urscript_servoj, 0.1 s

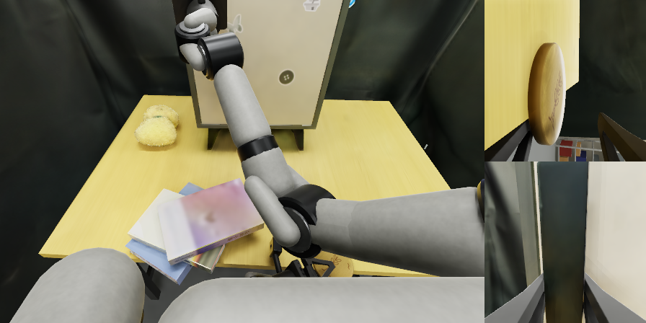R joints -12 -39 -29 -92 -23 27 11, 677 162 497, 95 26 18, 26 -97 0, 30. L joints 38 25 -27 -119 63 37 -13, 276 -134 22, 35 -92 -16, 0 -17 99, 55. Torso joints 640. Base. Camera 63 60 614, 70 0 -72, 0 -100 0
servoj([-0.2011, -0.6796, -0.5015, -1.5987, -0.4087, 0.4693, 0.1852]) # right
rq_move(171) # right
servoj([0.6644, 0.4373, -0.4768, -2.0763, 1.1040, 0.6525, -0.2306]) # left
rq_move(98) # left
set_torso([0.640])
set_base([0.000, 0.000, 0.0000])

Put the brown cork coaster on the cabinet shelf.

rq_move(187) # right
servoj([0.6640, 0.4373, -0.4818, -2.0733, 1.0978, 0.6509, -0.2306]) # left
rq_move(96) # left
set_base([0.000, 0.000, 0.0002])
